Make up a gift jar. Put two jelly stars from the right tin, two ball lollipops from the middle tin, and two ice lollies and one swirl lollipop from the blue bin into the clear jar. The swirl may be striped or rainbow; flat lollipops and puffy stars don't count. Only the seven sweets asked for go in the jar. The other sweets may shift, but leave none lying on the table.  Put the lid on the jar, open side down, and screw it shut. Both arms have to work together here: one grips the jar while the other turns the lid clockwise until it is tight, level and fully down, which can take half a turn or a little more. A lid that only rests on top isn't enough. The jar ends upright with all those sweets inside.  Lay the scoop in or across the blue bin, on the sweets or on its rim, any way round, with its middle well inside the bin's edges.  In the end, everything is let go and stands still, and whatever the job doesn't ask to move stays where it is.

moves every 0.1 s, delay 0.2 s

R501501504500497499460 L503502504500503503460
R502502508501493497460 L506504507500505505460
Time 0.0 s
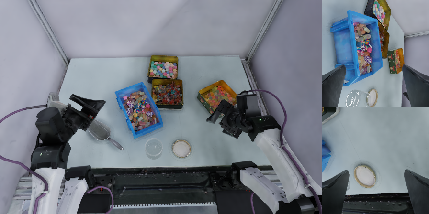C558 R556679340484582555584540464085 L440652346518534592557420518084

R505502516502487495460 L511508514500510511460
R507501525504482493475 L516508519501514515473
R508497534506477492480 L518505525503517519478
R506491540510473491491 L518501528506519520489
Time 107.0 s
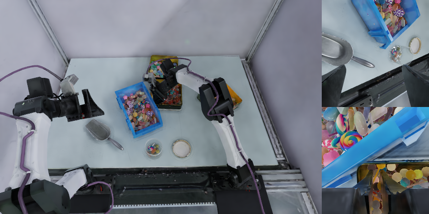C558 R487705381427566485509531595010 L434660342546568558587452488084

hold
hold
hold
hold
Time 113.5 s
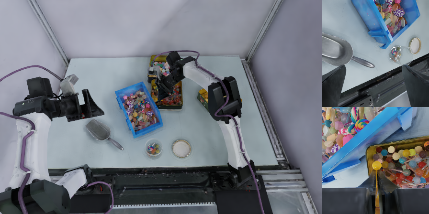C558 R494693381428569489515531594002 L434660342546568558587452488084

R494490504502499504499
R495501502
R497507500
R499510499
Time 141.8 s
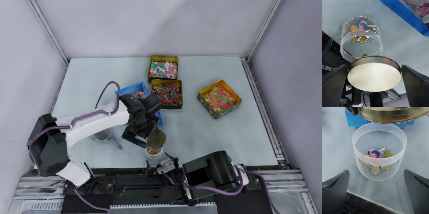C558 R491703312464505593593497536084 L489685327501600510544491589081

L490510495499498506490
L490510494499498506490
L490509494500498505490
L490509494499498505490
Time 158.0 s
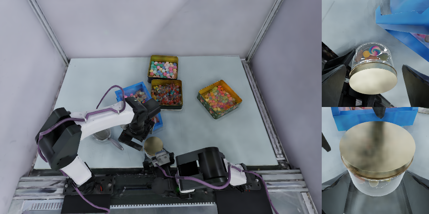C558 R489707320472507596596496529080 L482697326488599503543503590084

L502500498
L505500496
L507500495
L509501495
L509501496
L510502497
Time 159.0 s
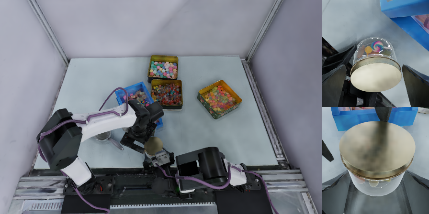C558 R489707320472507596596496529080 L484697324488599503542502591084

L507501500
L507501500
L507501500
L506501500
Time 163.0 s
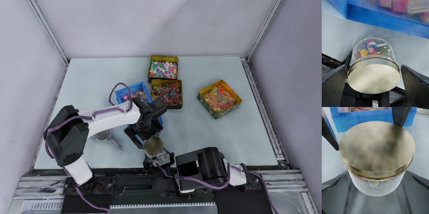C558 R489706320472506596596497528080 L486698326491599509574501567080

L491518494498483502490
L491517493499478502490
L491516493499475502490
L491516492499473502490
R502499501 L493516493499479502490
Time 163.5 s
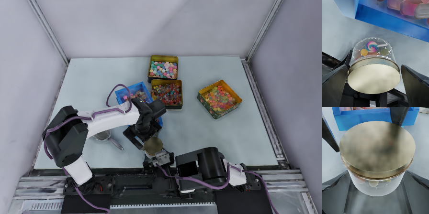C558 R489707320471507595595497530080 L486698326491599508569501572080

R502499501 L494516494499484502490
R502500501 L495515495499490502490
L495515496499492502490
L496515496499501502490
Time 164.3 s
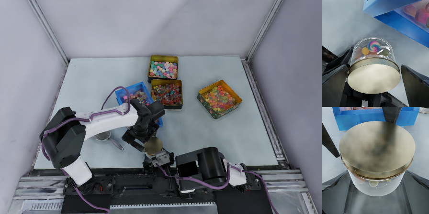C558 R489707320471507595595496530080 L485698325489599505555501584080

L500515501498530502490
L500515501498531502490
L500515501498531502490
L499515500497532503490
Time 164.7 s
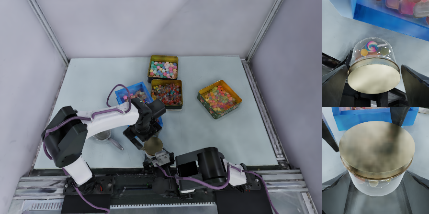C558 R489707320471506596596496529080 L486699326492599509572500569080

R495499498 L498515498497535504490
R495499498 L499515497497535504460
R495500498 L499514494496534503460
R495500499 L500514491495535503460
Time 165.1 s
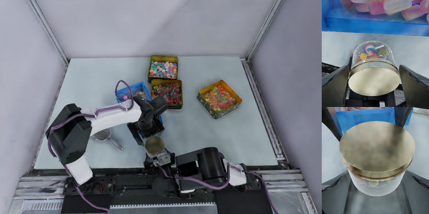C558 R490707321474506596596496526080 L487699328495599511585498552075

R496499500 L501514489494533502460
R498499501 L503514487493532502460
R499499502 L505513482491532501460
R502499503 L506510480491532501474
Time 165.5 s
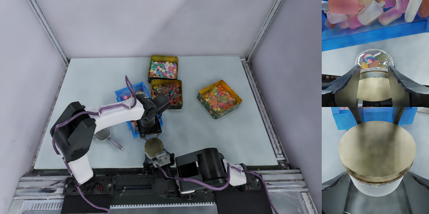C558 R489707319471506595596497529081 L487700332496598517597500523034

R503499503 L506508479491532501486
R507500504501503498490 L503508478491532502500
R507500504501503498490 L504507478491532501500
R507500504501503498490 L505507477491532501500
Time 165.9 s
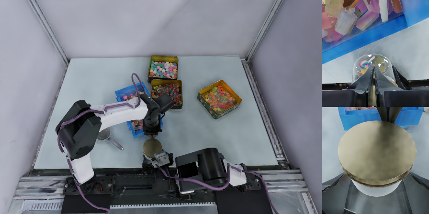C558 R487707319469507595595499531080 L489701333499598517600501500000

R507500504501503498490 L506506477491532501500
R507501504501503498490 L506506477490532501500
R507501504501503498490 L506507476490531501500
R506501503501502498490 L505507475490527501500
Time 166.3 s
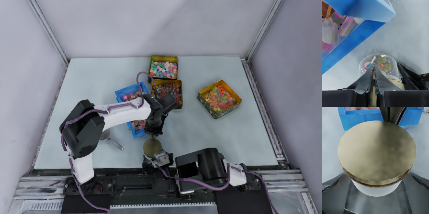C558 R487707319469507595595498531080 L490701333502599517595503469000

R505501503 L505507474490524501500
R505501503 L502507474490517501500
R504501503 L501507474490511501500
R504501502 L499507475490506501500
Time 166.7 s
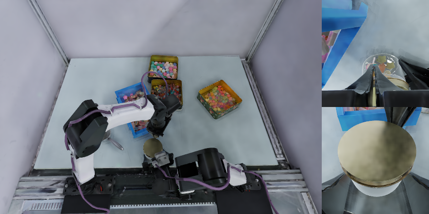C558 R488707319470506595595498530080 L491701333505598516586504450000

R504501502 L498507475489504502500
R504501502 L498507475489503502500
R504501502 L498507475489503502500
R503501501 L497507474489503502500
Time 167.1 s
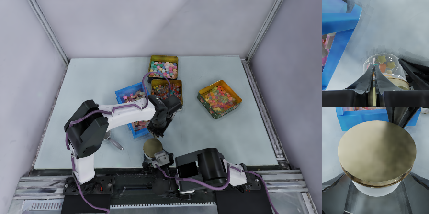C558 R488707319470506595595497530080 L492701333506598516583504444000

R502501501 L496507475489502502500
R502501501 L495507475490502502500
R502501501 L495507476490502502500
R502501501 L495507476490502502500
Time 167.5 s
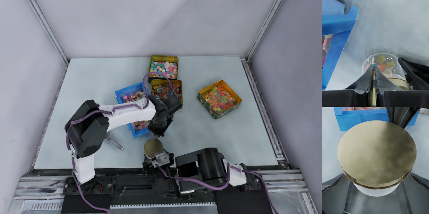C558 R488707319471506595595497530080 L493701333507598516582504443000

R502501501 L499504490495501501500
R502501501 L503499504500499499500
R502501501 L504496507500499499540
L504493508500499499540
R500501498499499500514 L501492507498495501540
R497502496499498500505 L499493506496489503540
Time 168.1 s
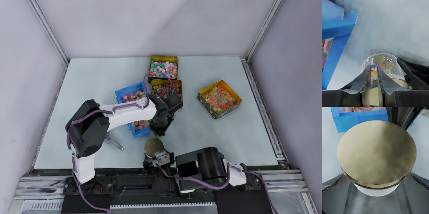C558 R489706321473506596596497528080 L494700334508598517582503443022

R496503495499497499505 L499492507495485503540
R496502495499497499500 L500491509496481503529
R496502495499497499500 L498489510499477501508
R495502495499497499500 L495488513501473500500
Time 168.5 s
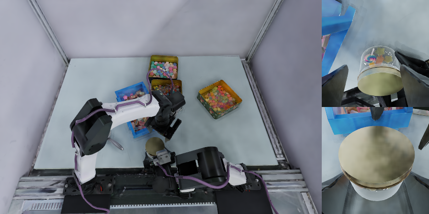C558 R490706321474505596597497526083 L495698333505599512584502445077

R495501496499497500500 L492492512503470499500
R496501497 L492493512504468499500
R495500497 L492494511505468498500
R496500497 L490494508505468498500
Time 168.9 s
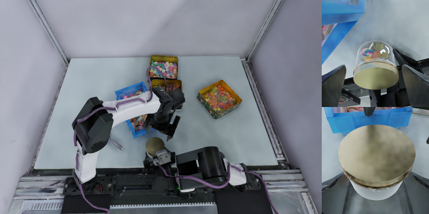C558 R490707321474506596596496526083 L495696332500600507594503465084

R497500497 L488493508506471498500
R498500498 L489492509507475498500
R498499499500499500460 L490491511507478498500
R499499500500500500460 L490493512507480499500
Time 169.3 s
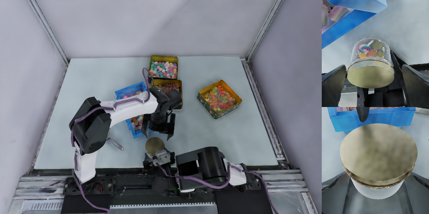C558 R489707321473506596596496527083 L494696330498600505599503486084

R500499500500500500460 L489494512507480499500
R500499500500500500460 L488495511507481500500
R500499500500501500460 L488495511507481500500
L488494512508482500500
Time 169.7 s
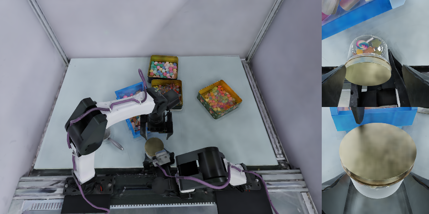C558 R489707320472507596596496529081 L493695329497600504600503504084

L486495513508478500500
L484495513508474500500
L484495513508470500500
L484495514508468500500
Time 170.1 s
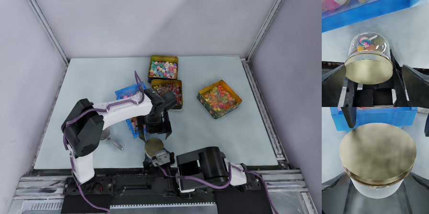C558 R489707320472507596596496529081 L491695327495600504598504518084

L484496513508468501500
L483496512508467501500
L483497510507467501500
L482497509507467502500
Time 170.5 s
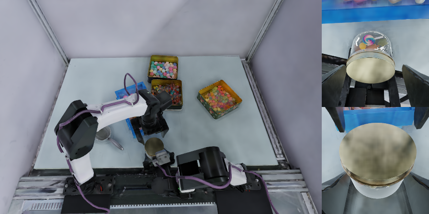C558 R489707320472507596596496529081 L489695327494600503591504542084

L483496509507467502500
L483497508507467502500
L485498508507467501500
L486498509508467501500
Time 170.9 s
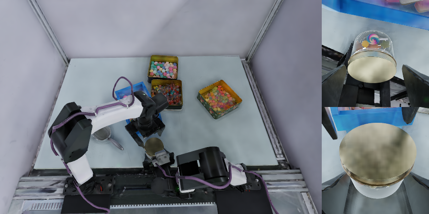C558 R489707320472507596596496528081 L487695326492600501577505564084

L487501508507471501500
L487503508507475501500
L487505507507480502500
L490504509507485501500
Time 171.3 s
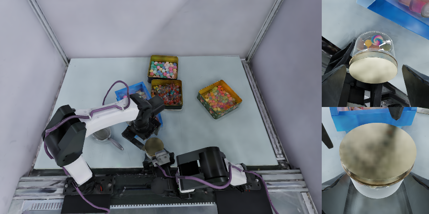C558 R489707320472507596596496528081 L486695325491600499558506581084

L493503510507489501500
L494503509507491501500
L495505508507493501500
L495504508507494501500
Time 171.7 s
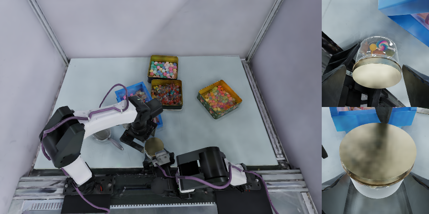C558 R489707320473507596596496528081 L484696323489599497547508588084

L497502509507496500500
L497500510507497500500
L496500510507498500500
L496500510507498500500
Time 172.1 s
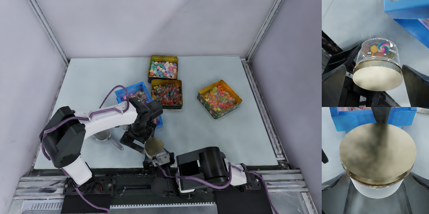C558 R489707320473507596596496528081 L484697323489599496544508589084

L496500510507498500500
L497499510507498500500
L498499509505498500500
L499499507503499500500
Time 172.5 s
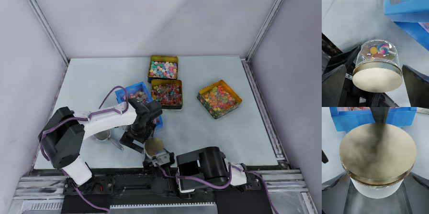C558 R489707320473507596596496528081 L483698323488599499543506590084

L499501503
L499501501
hold
hold
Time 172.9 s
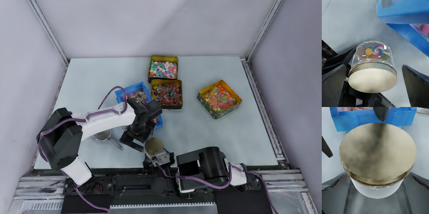C558 R489707320472507596596496528081 L483697325489599503543503590084

hold
L503502496
L507502493
L507502494
L509503493
L510503494
L511504494
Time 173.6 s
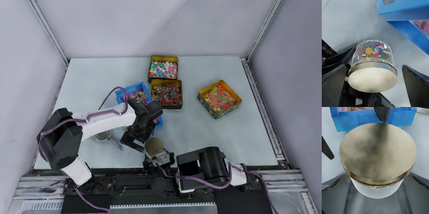C558 R489707320472507596596496528081 L484697325489599503542502591084

L512504494
L513504495
L513502497
L511501498
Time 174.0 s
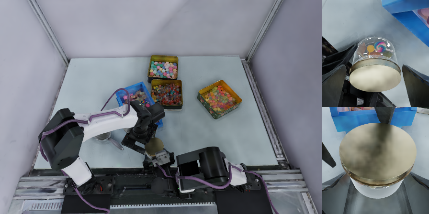C558 R489707320472507596596496528081 L485698323488599503542503591084

L510500498
L509499498
L509499498
L509499498
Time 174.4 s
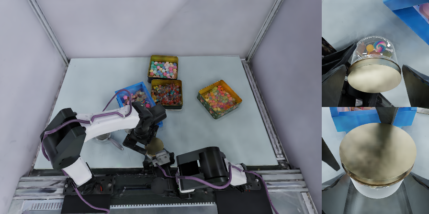C558 R489707320472507596596496528081 L486699323488599503541502591084

L507500498
L505500498499500499460
L504500498499500498460
L504500499499500498460
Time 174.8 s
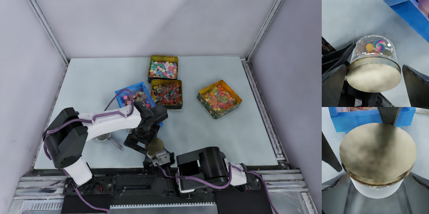C558 R489707320473506596596496527081 L487699323487599503542503591084

L504500499500500499460
L503500499499500499460
L502500498
L502500498
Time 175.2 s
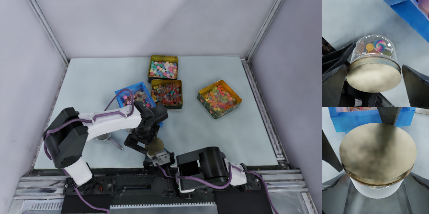C558 R489707320473506596596496527081 L487699323487599503542503591083

L502500498
L502500498
L502500498
L502500498
L502500498
L502500499
L502500499
L502500499
L502500499
L502500499
L497506498498504501490
L492511498497509502490
L492511499497513502490
L493510499497517502490
L493510500498520503490
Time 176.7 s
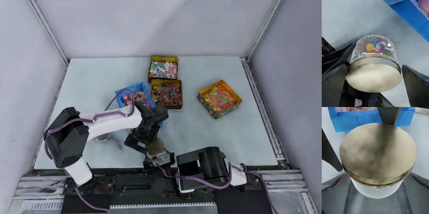C558 R490707320473506596596496527081 L487699323487599503543503590083

L500500500500500500490
R498499500 L500500500500500500490
R497499500
R498499500 L498500500
